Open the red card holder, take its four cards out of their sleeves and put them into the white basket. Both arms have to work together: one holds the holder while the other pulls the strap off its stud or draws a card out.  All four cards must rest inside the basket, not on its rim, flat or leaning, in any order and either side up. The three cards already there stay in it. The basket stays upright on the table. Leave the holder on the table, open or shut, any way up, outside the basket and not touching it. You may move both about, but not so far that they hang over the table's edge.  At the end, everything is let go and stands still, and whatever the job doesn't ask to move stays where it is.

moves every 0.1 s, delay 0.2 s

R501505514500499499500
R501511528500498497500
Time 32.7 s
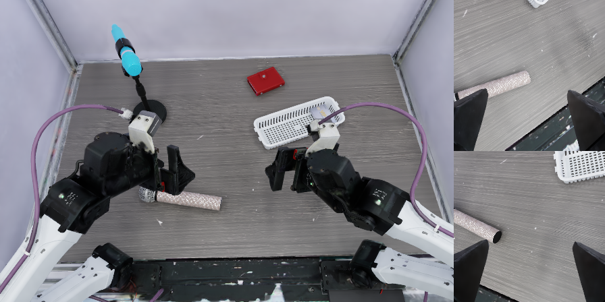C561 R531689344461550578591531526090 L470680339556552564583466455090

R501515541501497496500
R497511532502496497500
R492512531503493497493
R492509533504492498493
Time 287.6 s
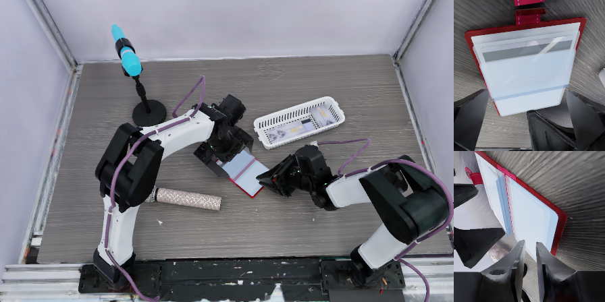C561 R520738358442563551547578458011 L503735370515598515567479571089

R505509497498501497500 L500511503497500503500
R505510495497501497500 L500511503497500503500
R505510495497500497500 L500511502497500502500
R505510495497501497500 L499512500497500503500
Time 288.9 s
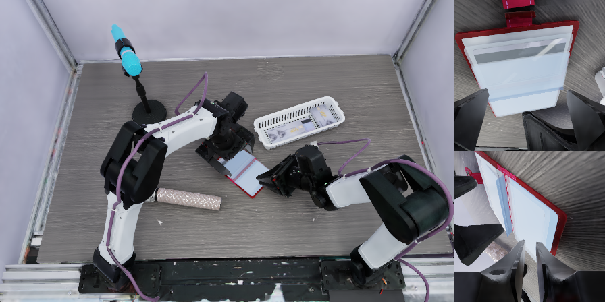C561 R520738358442563551547578458011 L504736371514598513567481572089

R505510496497501497500 L497509498
R505510495497501497500 L498509498
R505510496497501497500 L498509498
R506510495497501497500 L498509498
R505510495497501497500 L498509498
R505511495497501496500 L498509498
R505510495497501497500 L498509498
R506510495497501497500 L497509498
R506511495497501496500 L498509498
R505510495497501497500 L498509498
R505510495497501497500 L499502499
R506511495497501496500 L500496500
R505510495497501497500 L500492500
R505510495497501497500 L499489500
R506511495497501496500 L498487499
R506510496497501497500 L498486499
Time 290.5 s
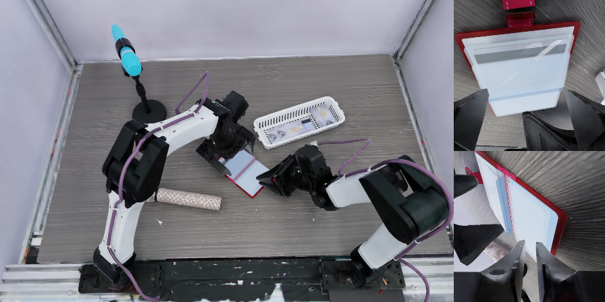C561 R520738358442563551547578458011 L504736371513598511567483572089

R506510496497501497500 L496486497
R506511495497501496500 L494487495
R505511494497501496500 L493489493503500499500
R505511494497501496500 L491490492503500499500
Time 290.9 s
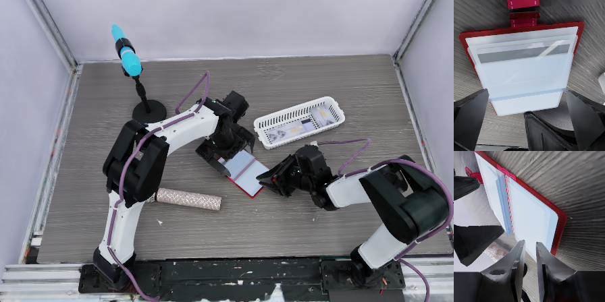C561 R520738358442563551547578458011 L504736371513599510567484572089

R507511495497501496500 L492493493503500499500
R506511495497501496500 L497489499505500497500
R506511495497501496500 L500485503506500497500
R506511495497501496500 L500488503505500497500
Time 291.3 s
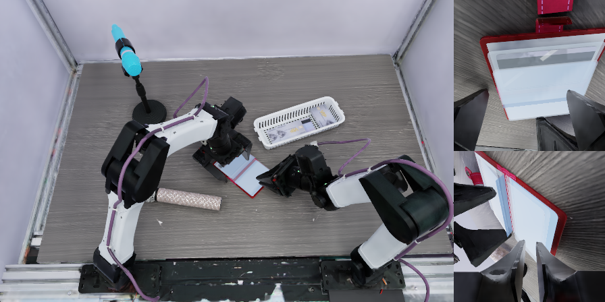C561 R520738358442563551547578458011 L501739367510599507568488573089

R506511495497501496500 L499490503505500498500
R506511495497501496500 L499492502505500498500
R507511495497501496500 L499493501504500498500
R507511495497501496500 L498494501504500499500
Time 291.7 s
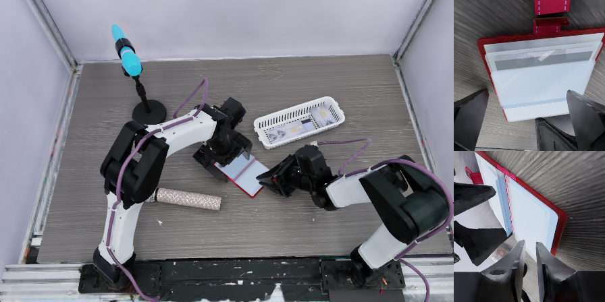C561 R520738358442563551547578458011 L501739368512599509568486572089

R507511494497501496500 L498495501503500499500
R506511494497501496500 L497495500
R506511494497501496500 L497494499
R506510496497501497500 L497494499
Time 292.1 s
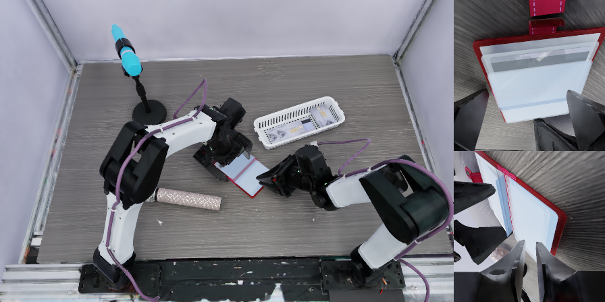C561 R520738358442563551547578458011 L502740368513599510568484572089

R506510496497501497500 L496494499
R506510496497501496500 L496494499
R505510494497501496500 L497495499
R505511494497501496500 L497495499
R506511494497501496500 L498495500
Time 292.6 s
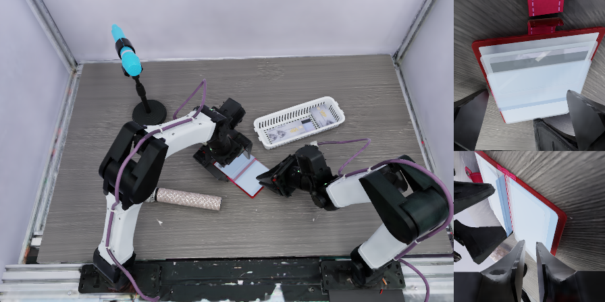C561 R520738358442563551547578458011 L502740368513598511568483572089

R506511495497501496500 L498495500
R506511495497501496500 L499495501
R506511495497501496500 L499495501
R507511495497501496500 L500495501
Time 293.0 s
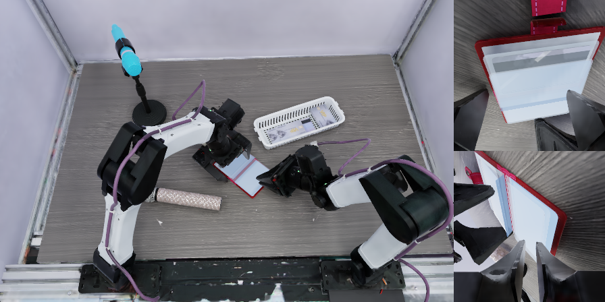C561 R520738358442563551547578458011 L501740368513598512568482572089

R507511495497501496500 L501495501
R506511495497501496500 L502496501
R506511494497501496500 L502497501
R506511494497501496500 L502498501
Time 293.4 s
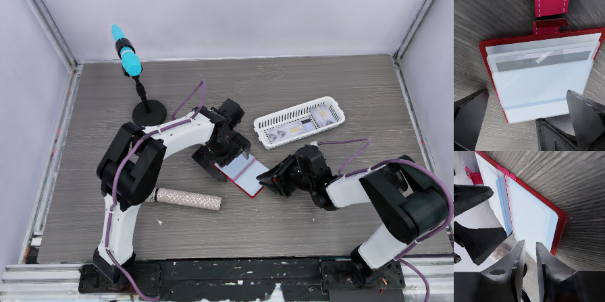C561 R520738358442563551547578458011 L501739368512599512568483572089

R507511495497501496500 L502498501
R506510495497501496500 L502499501
R506510495497501496500 L502499501
R506511495497501496500 L502499501
R507511495497501496500 L502499501
R507511495497501496500 L502499501
R506511495497501496500 L502499501
R506511494497501496500 L502499501
R506511494497501496500 L502499501
R507511495497501496500 L501499501
R506511495497501496500
R506511495497501496500 L501498501
R506511495497501496500 L501497501
R506511495497501496500 L501497501
R506511495497501496500 L501497502
R507511495497501496500 L501497501
R507511495497501496500 L501497501
R506511495497501496500 L500498501
R506511494497501496500
R506511494497501496500
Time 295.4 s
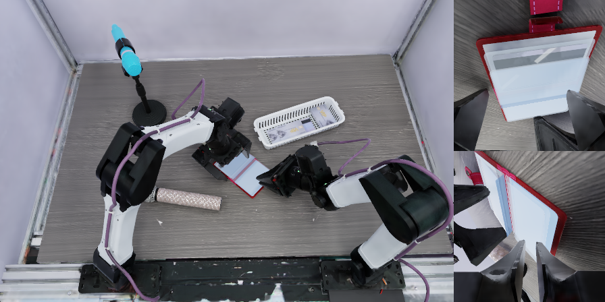C561 R520738358442563551547578458011 L501738368513598513568482571089

R507511495497501496500
R506511495497501496500
R506511495497501496500
R506511495497501496500
R506511495497501496500
R506511495497501496500
R507511495497501496500 L500500500500500500492
R507511495497501496500 L500501500500500500492
R506511495497501496500 L500501500500500500487
R506511494497501496500 L500501500500500500492
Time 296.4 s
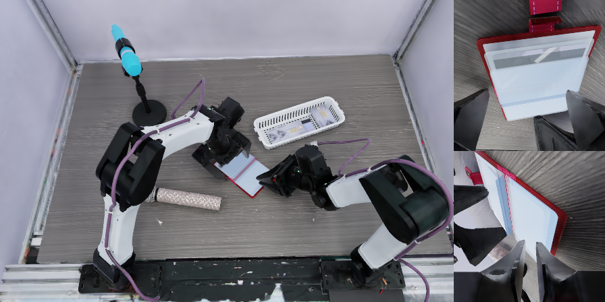C561 R520738358442563551547578458011 L501738368513598512568482572085

R506511494497501496500 L500501500500500500495
R507511495497501496500
R506511495497501496500
R506511495497501496500
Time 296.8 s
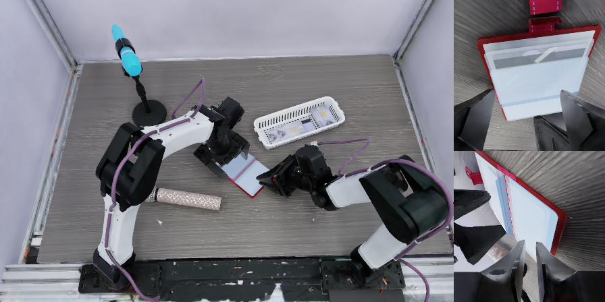C561 R520738358442563551547578458011 L501738368513598512568482572075

R506511495497501496500 L500501500500500500494
R506511495497501496500 L500501500500500500494
R506511495497501496500 L500501499500500500495
R507511495497501496500
R507511495497501496500
R507511495497501496500
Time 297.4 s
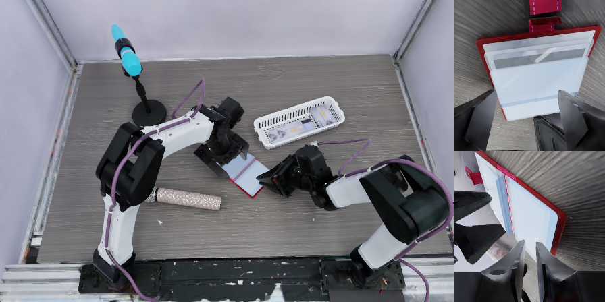C561 R520738358442563551547578458011 L501738368513598512568482572069

R506511494497501496500 L499501499500500500495
R506511494497501496500 L500501498500500500495
R506511495497501496500
R506511495497501496500
R506511495497501496500
R506511495497501496500
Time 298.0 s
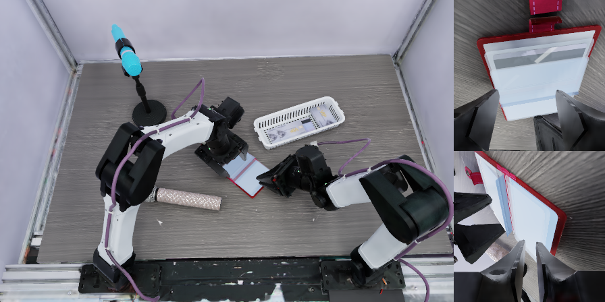C561 R520738358442563551547578458011 L501738368513598512568482572065

R506511495497501496500 L500502499
R506511495497501496500
R507511495497501496500
R507511495497501496500
